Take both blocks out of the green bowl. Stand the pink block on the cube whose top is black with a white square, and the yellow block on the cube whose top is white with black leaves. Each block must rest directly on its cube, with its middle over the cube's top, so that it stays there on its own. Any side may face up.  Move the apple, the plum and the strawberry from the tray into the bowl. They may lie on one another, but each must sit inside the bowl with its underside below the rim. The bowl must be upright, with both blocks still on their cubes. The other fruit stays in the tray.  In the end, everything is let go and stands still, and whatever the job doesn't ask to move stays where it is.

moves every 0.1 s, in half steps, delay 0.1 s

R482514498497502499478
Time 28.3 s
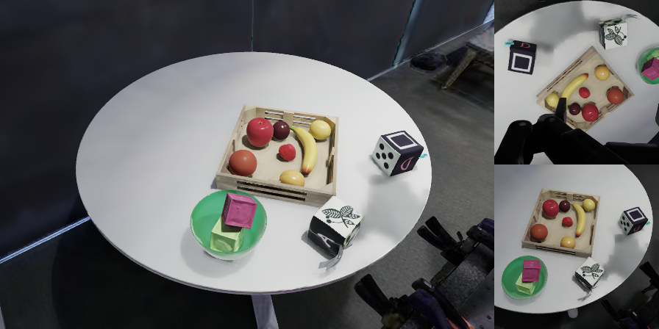C546 R589541360471596504420478444088e654479246

R463530497494506500478
R424558493489510498480
R391582490482516498491
R368602491480518497500
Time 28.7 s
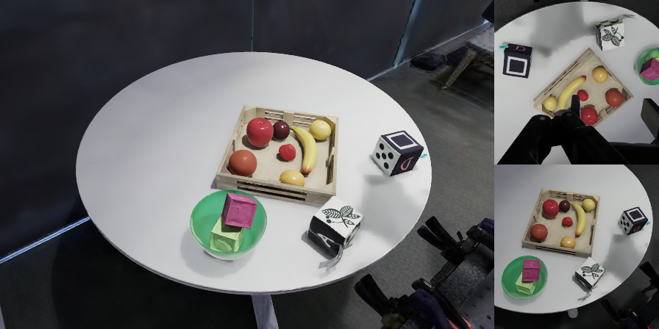C546 R581547359471596501418476447066e652477250

R358612492478520498500
R357616495475522497500
R357614495475524497500
R357612497475524497500
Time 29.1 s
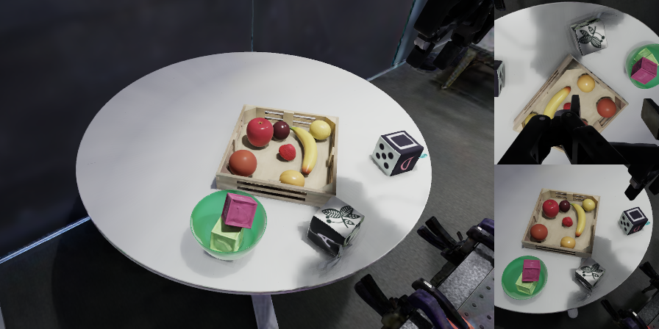C546 R561564356472596493414472458066e642471263

R356610498475524497500
R353608501475522497500
R351608503475522497500
R350610504475522497500
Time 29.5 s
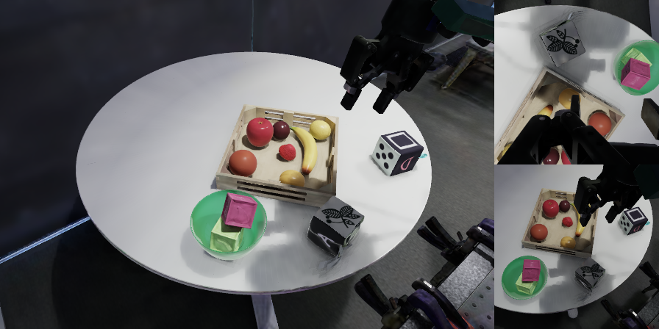C546 R541580354472595485410469471066e627468279

R349614502475524497500
R351618502475524497500
R350622500475524497500
R361624495475522497500
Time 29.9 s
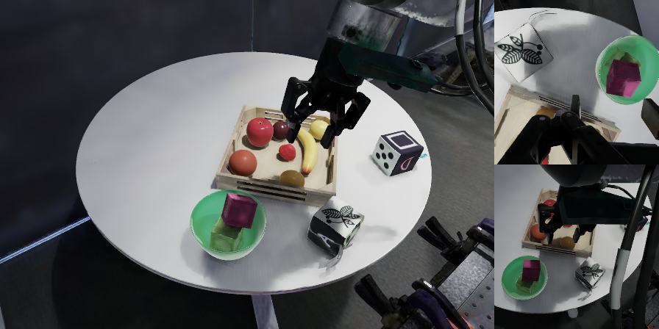C546 R521597351471593476407467484066e608471294

R369624493475522497500
R399604494482518498500
R424582497487514499500
R449546502492510501500
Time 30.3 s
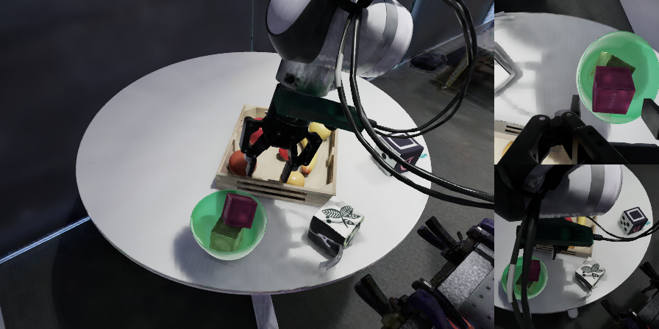C546 R507615348472591469405469495066e593478305

R466516507496508501500
R478498509499506503500
R483490506499506503500
R486490503
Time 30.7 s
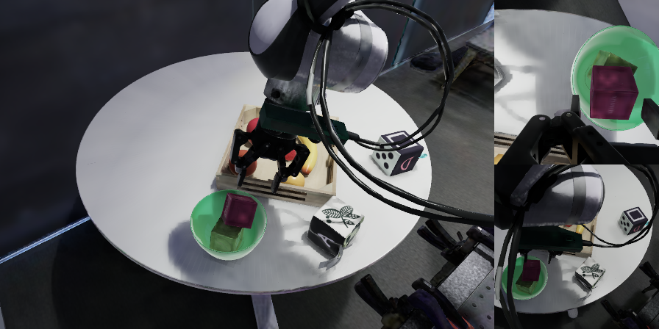C546 R504618349471590468405469496066e588482308

R488492502
R490494502
R494496500
R497498499
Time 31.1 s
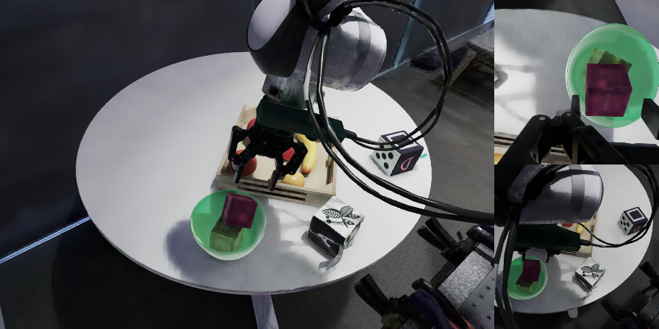C546 R503617349470590469405468498066e588482307

hold
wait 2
R490522495500498504506
R479544489499498509506
R473564485501498508506
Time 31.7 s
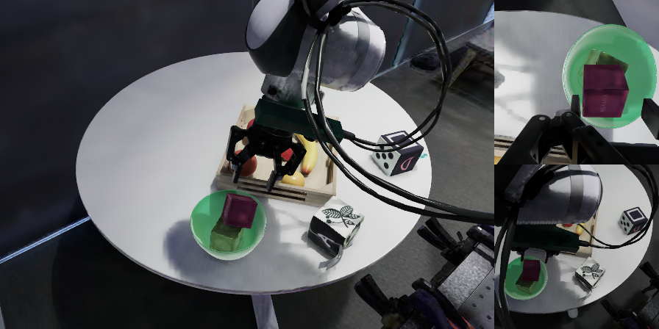C546 R502617349469590468406467500068e588482308

R473578485502496506500
R476572488
R478558493
R484536502
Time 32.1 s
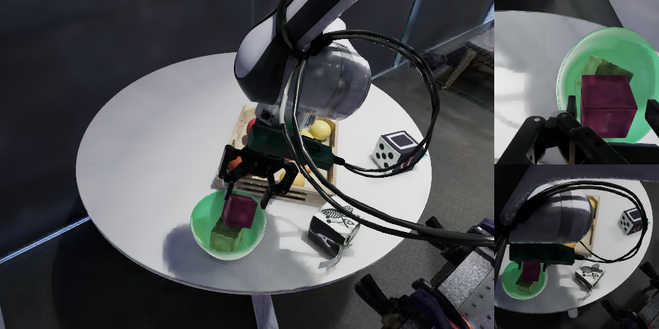C546 R498628344467589468406465500072e583486310

R490518506
R493506509
R495502508
R498502507
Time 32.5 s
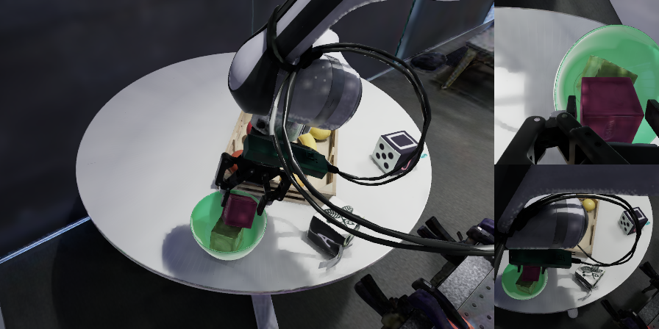C546 R497629345467589468406465500072e581488312

R500504504
R500504504
R501504504
R501504504
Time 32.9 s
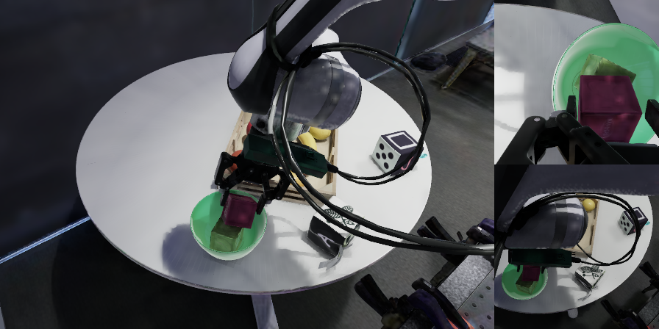C546 R497630345467589469407464498072e581488312

hold
hold
hold
hold
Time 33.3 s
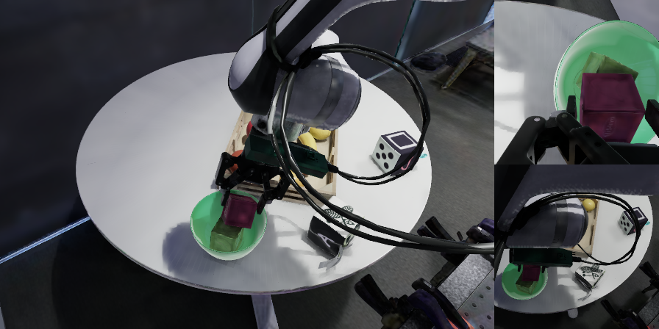C546 R497630345466589469407464498072e581489312

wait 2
R499498498500500500460
R499498498500500500460
R500500500500500500460
R500500500500500500460
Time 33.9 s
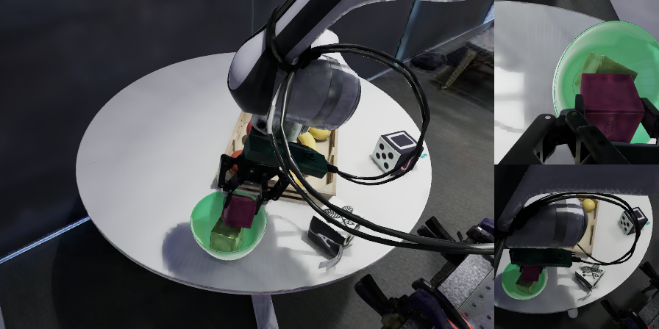C546 R497630345466589469407464498049e581489312

R502500499500500500460
R501500497500500500460
R501500497500500500460
hold
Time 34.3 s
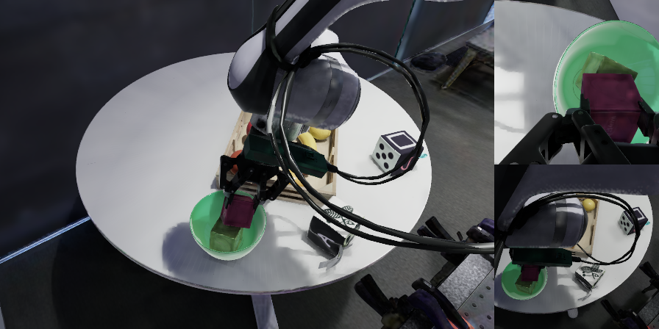C546 R496630345466589469407464498049e582488312

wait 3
R503476501
R503452501
R524410512506498498490
R547370521509494496490
R596376538517490494490
R642394551522486491490
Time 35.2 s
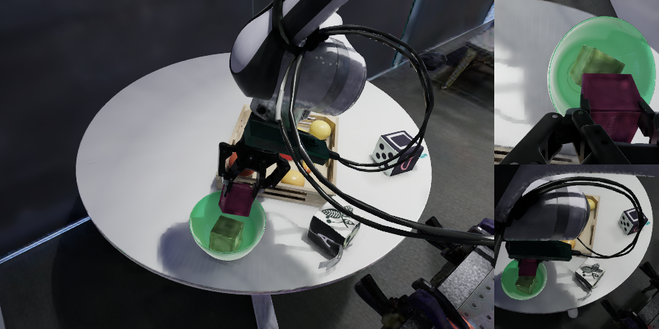C546 R498619350466590473407463493049e587484309

R674436557525484488490
R689472558527480487490
R689492562530480489490
R683502565532478490490
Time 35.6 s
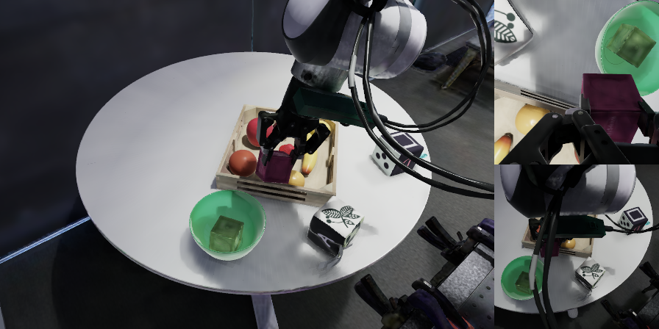C546 R522613362471594484407469482049e598476304

R677502565532478490490
R673498566533478492490
R670496568533478492490
R670494568531478492490
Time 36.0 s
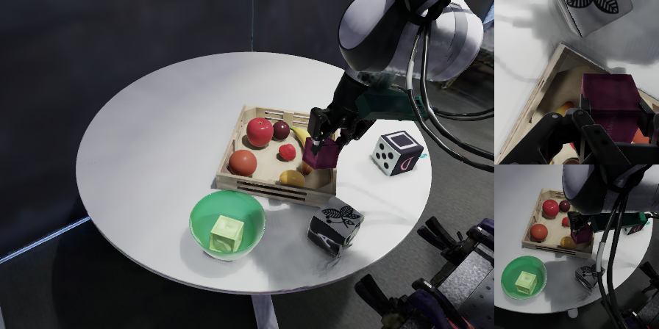C546 R547616374476597498408477468049e605473303

R668494568531478492490
R666494569531478492490
R662496571531478492490
R658500570532478494490
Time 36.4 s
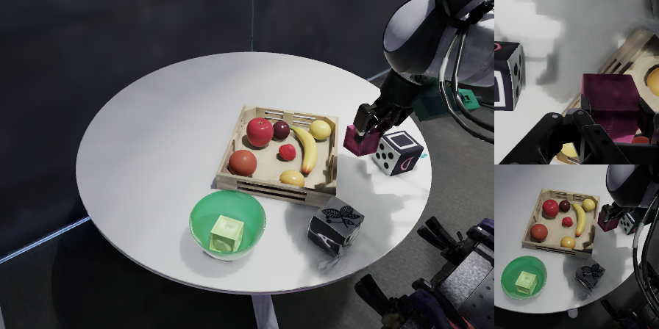C546 R573617387480597512411487456049e610473304

R649504569532478494490
R642510570529478493490
R607518555523482493490
R574522547518486495490
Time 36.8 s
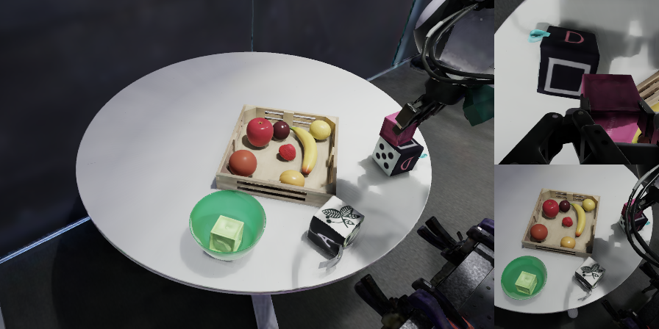C546 R596619395481595524415496447049e613473308

R533516536509492496490
R509508529506494498490
R496502523
R492496518
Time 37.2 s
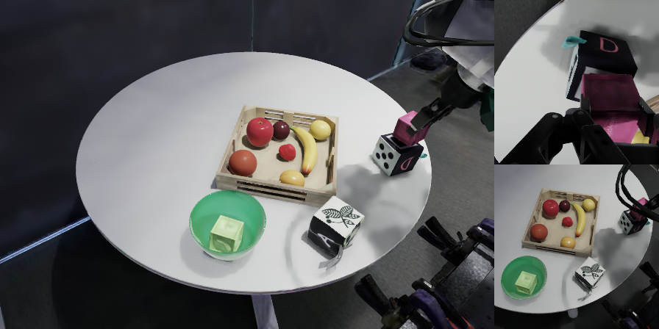C546 R601621398481595526416499445049e613475311

R496494517
R499494515
R501494513
R501498508
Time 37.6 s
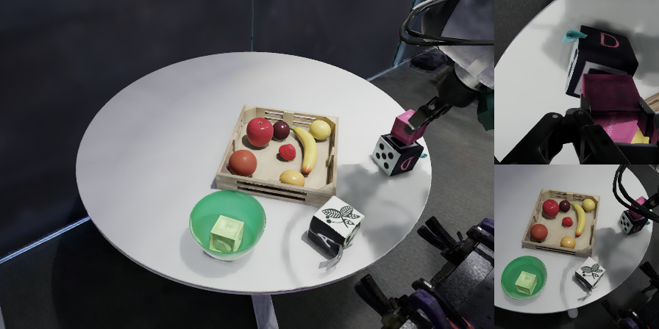C546 R600621399481594527417500444049e613475312

R501500504
hold
hold
hold
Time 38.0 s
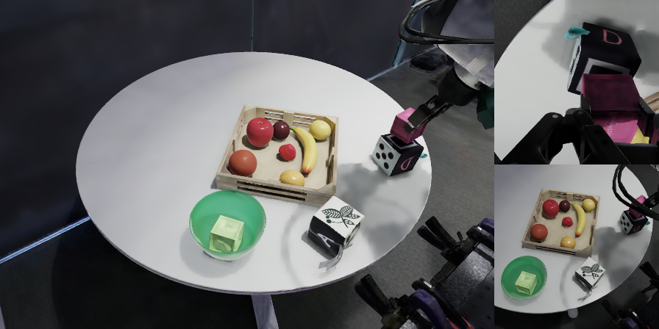C546 R600621400481594528417500444049e613475312

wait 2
R500512500
R500524500
R501530502
R499532503
R500524504
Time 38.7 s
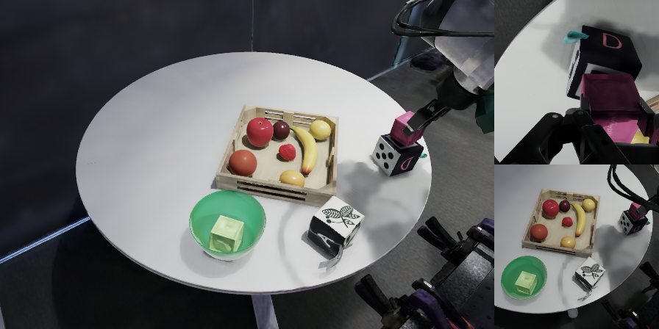C546 R600623399481594528417499444049e612476314

R500514504
R500506504
R500500504
hold
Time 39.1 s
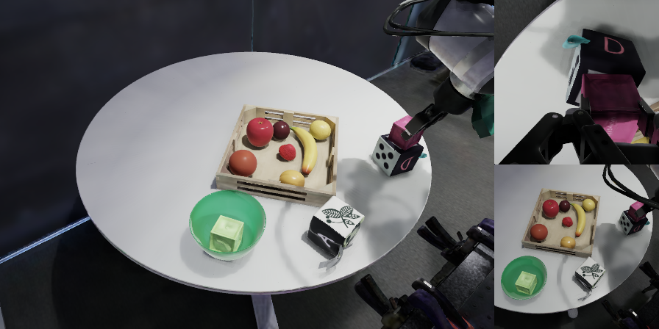C546 R600626400481594527417500444049e611478317

hold
hold
hold
hold
R499500498499500498523
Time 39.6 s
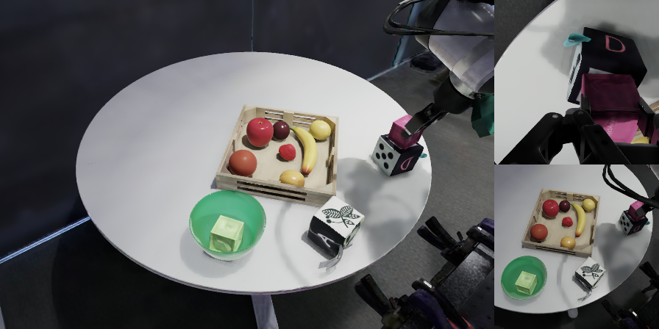C546 R600626400481594528417500444049e611478317

R499500498499500498523
R499500498499500498523
R499500498497500499516
R499500498497500499507
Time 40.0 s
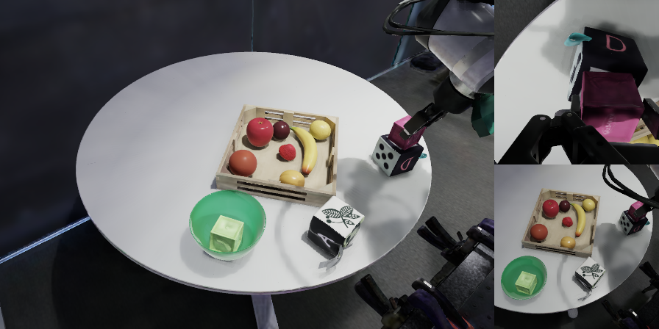C546 R600626400481594528417500444072e611478317

hold
R500502496
R500502494
R500502494
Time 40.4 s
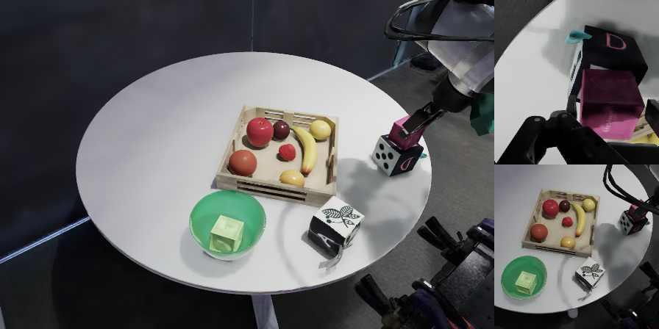C546 R600625401482594528417500444072e611478317

R500502496
hold
hold
R499474496
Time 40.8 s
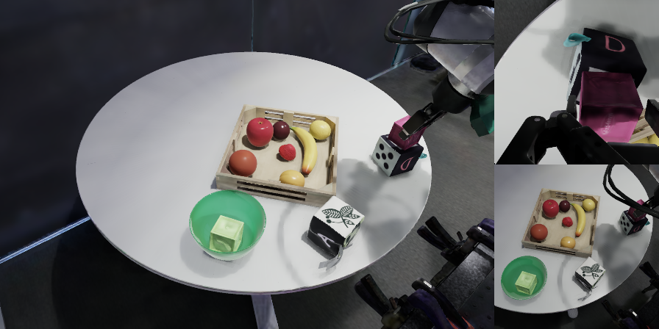C546 R600626400482595527417500444072e611477316

R497450497501500504500
R468418482499494503500
R460418475498494505500
R434400457496490506500
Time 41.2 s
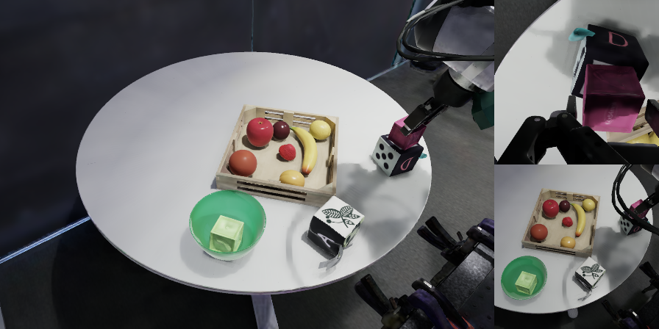C546 R600622401484595526418502443072e612476313

R443418453496490506500
R410438434491486504500
R380460417485480501500
R353480407483476500500
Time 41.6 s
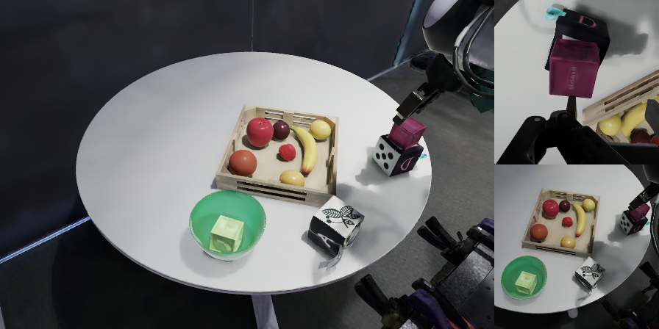C546 R587611395482596521422499437072e615471302

R336492402482472498500
R332498404482472498500
R335500409481472496500
R334500418481472496500
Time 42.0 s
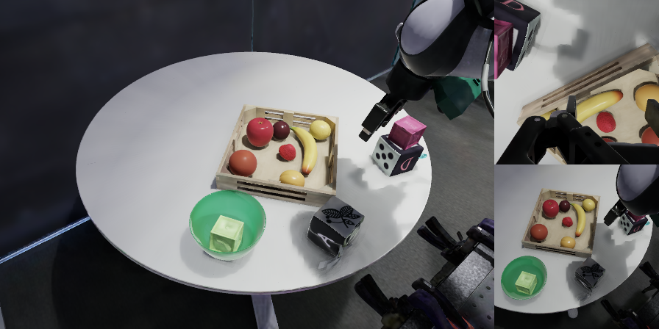C546 R561612379481598510433495426072e612470298

R332502425481472496500
R329508429481472495500
R327512429481470495500
R325518428481470495500
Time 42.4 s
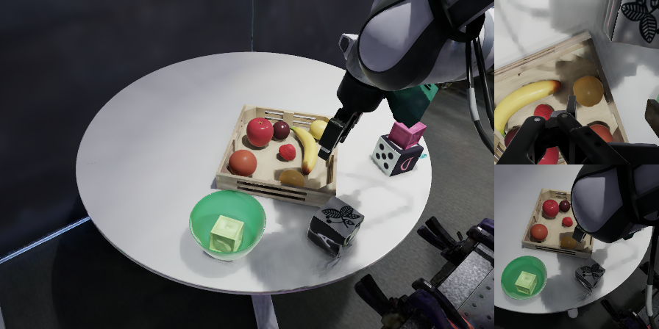C546 R537611365483599499444490418072e605472299

R323522429478470493500
R323532429478472493500
R323540429478472493500
R337564432479472495500
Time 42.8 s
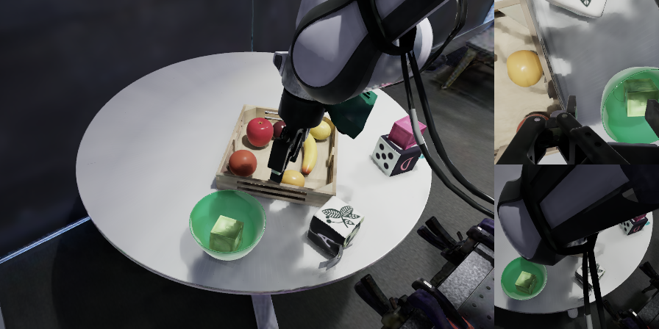C546 R512614352487598488457484411072e594478303

R350584433481472495500
R390588452483478496500
R424582469486484497500
R455554489489492498500
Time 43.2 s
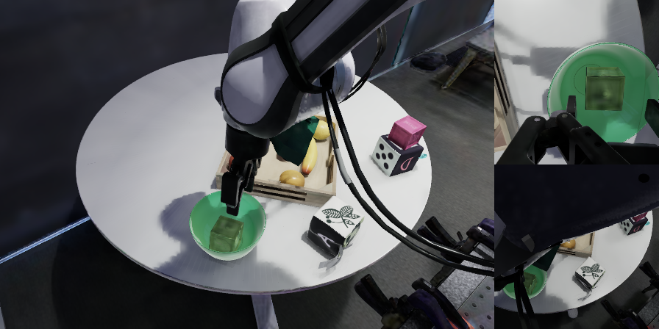C546 R495626342491598480467479408072e582486308

R473524502491494499500
R481500505494496500500
R484488504494496502500
R488486502496496501500
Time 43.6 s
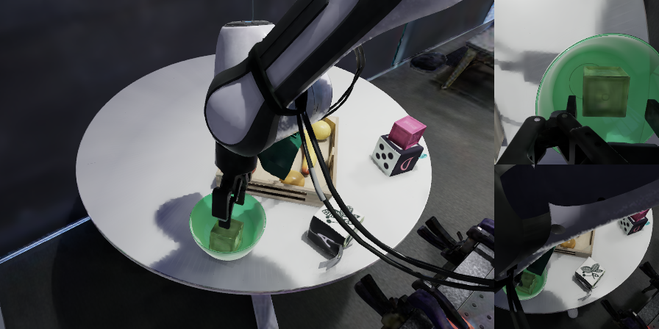C546 R493631342492597479467478408072e577491311

R490488502496496501500
R492492501496496501500
R496496500
hold
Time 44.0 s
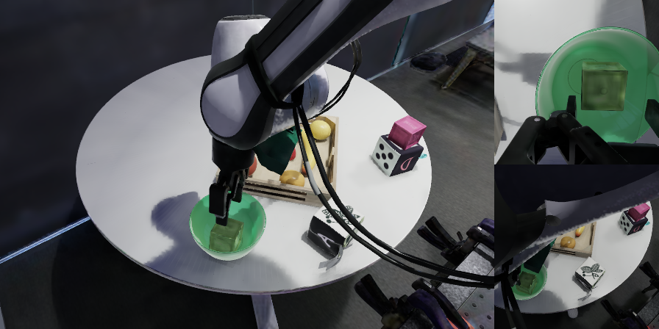C546 R492629342493597478469477408072e577491311

hold
R499502496
R499502496
R497502499
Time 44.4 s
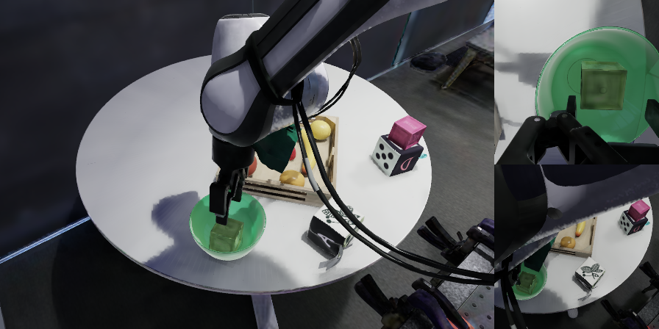C546 R492629342493597477470476408072e578491312

hold
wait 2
R494510502496500501494
R491522504494498502494
R490542497494498502495
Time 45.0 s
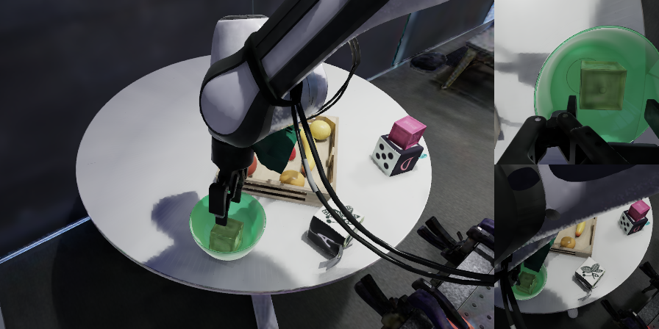C546 R492630342492597477470475408066e577492313

R488556492494500502500
R488566485
R483570483
R483560485
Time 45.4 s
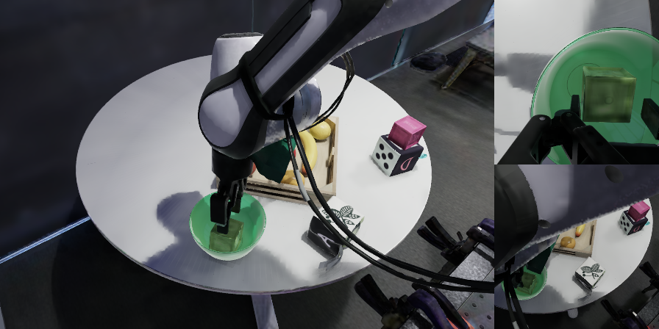C546 R492638340494596474471473408066e574496315

R483550489
R485530495
R487514499
R487502501
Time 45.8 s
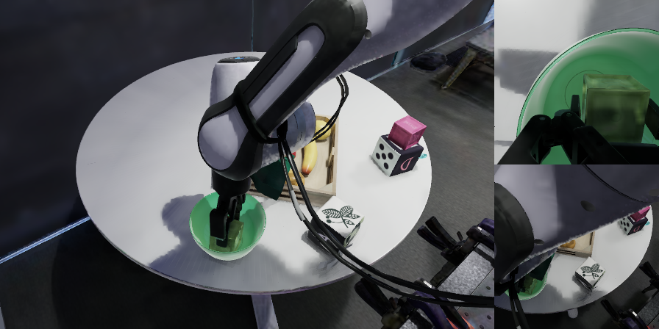C546 R491645339494596473471473408066e572500317

R489498500
R491498499
R497500497
hold
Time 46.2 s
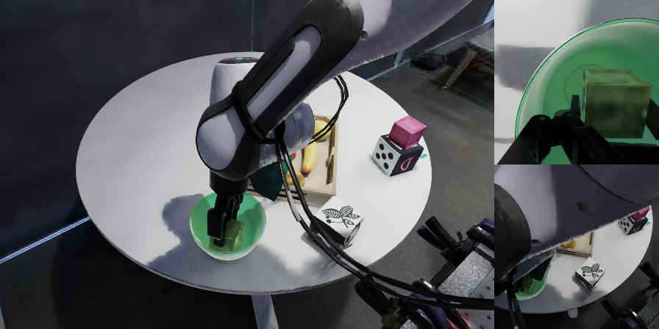C546 R490644339491596474470472409066e571501317

hold
R504502500
R507502502
R507502502
